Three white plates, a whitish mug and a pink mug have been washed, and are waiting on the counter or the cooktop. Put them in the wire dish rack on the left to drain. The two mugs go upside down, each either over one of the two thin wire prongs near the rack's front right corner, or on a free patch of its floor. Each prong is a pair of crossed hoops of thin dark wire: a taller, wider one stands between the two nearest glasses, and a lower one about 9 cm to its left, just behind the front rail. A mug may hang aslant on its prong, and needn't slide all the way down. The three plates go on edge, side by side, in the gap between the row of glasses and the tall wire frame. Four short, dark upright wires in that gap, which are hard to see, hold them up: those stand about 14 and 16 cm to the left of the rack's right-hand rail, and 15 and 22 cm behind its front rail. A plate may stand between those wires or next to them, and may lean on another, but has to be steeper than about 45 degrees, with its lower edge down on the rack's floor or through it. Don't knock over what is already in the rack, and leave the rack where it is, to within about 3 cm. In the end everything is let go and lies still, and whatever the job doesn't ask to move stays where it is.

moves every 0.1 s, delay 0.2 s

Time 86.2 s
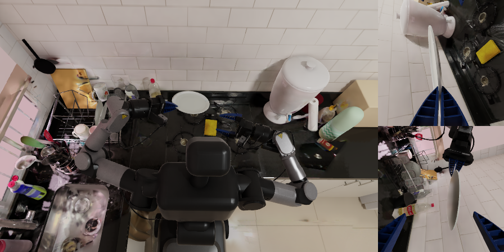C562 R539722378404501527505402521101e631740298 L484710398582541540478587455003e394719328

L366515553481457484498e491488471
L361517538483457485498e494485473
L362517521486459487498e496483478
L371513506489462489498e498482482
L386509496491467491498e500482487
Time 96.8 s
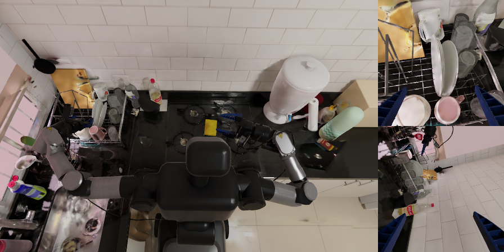C562 R539722378404501527505402521101e631740298 L353756403517561577598493484101e388719303

done
